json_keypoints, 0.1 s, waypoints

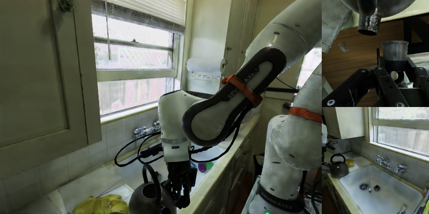R 214 276 185, -21 3 -98, -17 -99 1, 35. Camera 13 621 609, 64 -72 -28, -74 -67 3
{"arm": {"points": [239.0, 273.0, 301.8, 218.2, 303.1, 184.2, 208.8, 249.0, 184.9]}}

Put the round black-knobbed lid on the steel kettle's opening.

{"arm": {"points": [213.5, 319.9, 307.7, 185.1, 333.4, 191.4, 182.4, 313.3, 191.5]}}
